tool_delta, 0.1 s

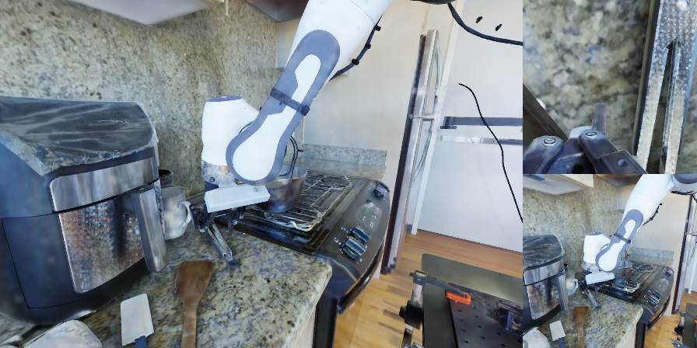R -110 306 553, -10 97 21, -88 1 -48, 64. Camera 334, 0 25 97, 100 -1 0

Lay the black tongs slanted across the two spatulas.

R494504514500497501501
